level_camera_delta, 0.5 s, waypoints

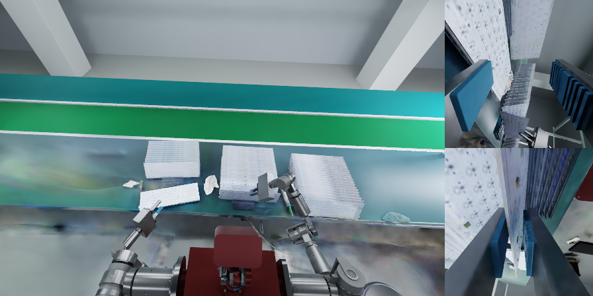R 215 1048 567, -48 86 17, -6 17 -98, 12. L -339 1074 489, 40 18 90, -5 -97 22, 50. Camera 1178, 2 75 66, 100 -3 0

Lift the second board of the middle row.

R499503490494500500488 L500500500500500500501
